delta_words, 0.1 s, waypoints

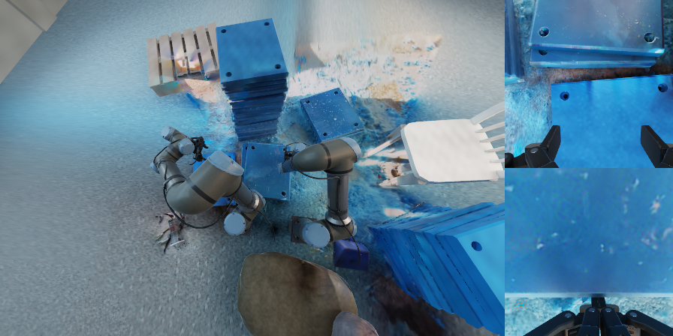R 284 1234 429, 1 100 0, 9 0 100, 1. L -382 922 400, 34 94 -1, -3 0 -100, 88. Camera 1317, -6 95 30, 100 6 0

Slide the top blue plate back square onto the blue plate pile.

R left 6 away 2 tipaway 0 close 1 L right 0 ccw 1
